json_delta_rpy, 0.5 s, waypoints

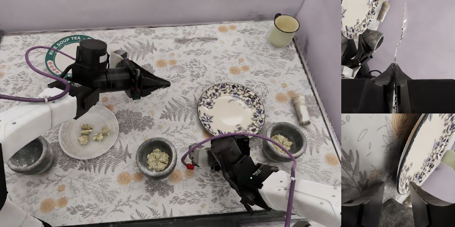R 284 -200 26, 74 2 -67, 67 6 74, 40. L 372 13 197, 37 -86 -35, 47 -15 87, 2. Camera -11 -11 746, 47 1 -88, 2 -100 0

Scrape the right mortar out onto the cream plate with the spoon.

{"right": {"position": {"x": -10.2, "y": 9.8, "z": 70.0}, "rotation": {"roll": 13.5, "pitch": 6.0, "yaw": 0.1}, "grip": 0.45}, "left": {"position": {"x": -0.2, "y": 0.5, "z": -0.5}, "rotation": {"roll": -0.2, "pitch": 0.0, "yaw": 0.1}, "grip": 0.00}}
